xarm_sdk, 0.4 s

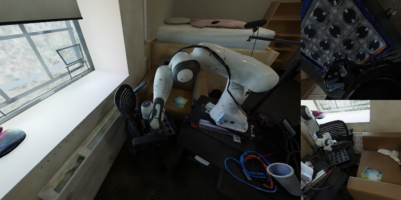R 459 209 -252, -5 -6 -100, -13 99 -5, 82. Camera 117 684 618, 44 -63 -65, -82 -57 0
arm.set_servo_cartesian([458.7, 209.5, -251.5, -177.2, -3.2, -172.9])
arm.set_gripper_position(792)

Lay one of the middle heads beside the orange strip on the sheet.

arm.set_servo_cartesian([462.6, 215.3, -253.9, -178.8, -2.2, -172.8])
arm.set_gripper_position(791)
